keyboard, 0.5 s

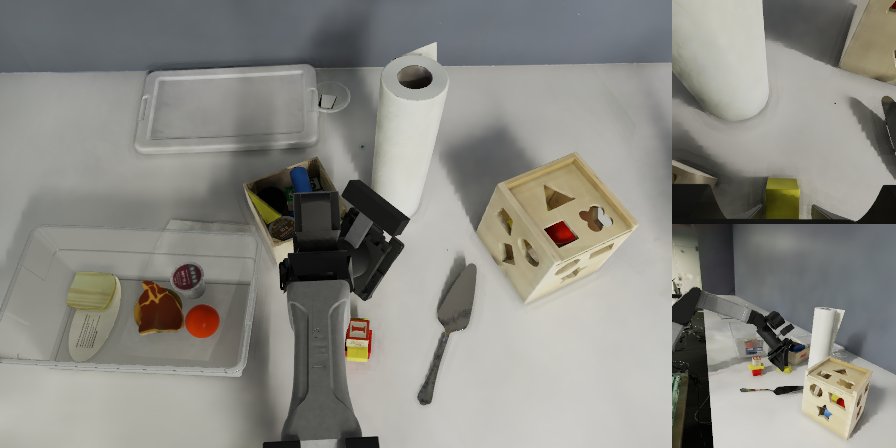R 44 758 365, 53 67 51, 71 -2 -71, 42. Camera 780, -1 86 51, 100 1 0

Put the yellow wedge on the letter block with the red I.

> d5 f21 w4 k2 e1 l1 x1
